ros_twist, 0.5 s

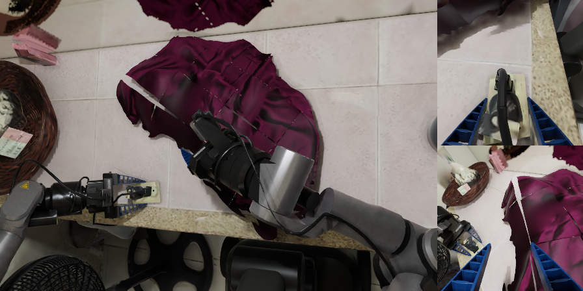R 372 108 148, 32 80 -51, 69 -57 -45, 59. L 244 326 11, 10 -78 -61, -99 -12 -1, 58. Camera 308 -209 866, 8 34 -94, 3 -94 -34

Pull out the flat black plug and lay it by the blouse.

right_twist: {linear: {x: -0.164, y: 0.248, z: -0.113}, angular: {x: -0.26, y: -0.49, z: 0.87}}
right_gripper: {position: 0.059}
left_twist: {linear: {x: 0.000, y: 0.000, z: 0.000}, angular: {x: 0.00, y: 0.00, z: 0.00}}
left_gripper: {position: 0.040}
